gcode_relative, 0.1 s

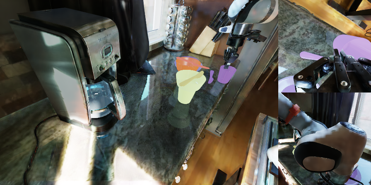R 347 -316 80, -7 11 -99, -50 86 13, 3. Camera 256 535 420, 52 -60 -61, -75 -66 1

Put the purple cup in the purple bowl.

G91 G1 X4.3 Y-0.9 Z9.8 A0.0 B0.0 C0.0 S0.0
